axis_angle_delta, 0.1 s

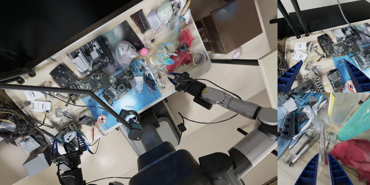R 263 -331 36, 48 31 -82, 55 -84 0, 20. L 342 314 262, 78 -23 -59, -27 -96 2, 102. Camera 582 -104 1003, -30 0 -95, -49 -86 15

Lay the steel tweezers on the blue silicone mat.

right position: 0.0 0.1 0.0; rotation: 0.73 0.38 -0.57 0.2; gripper: 2.1
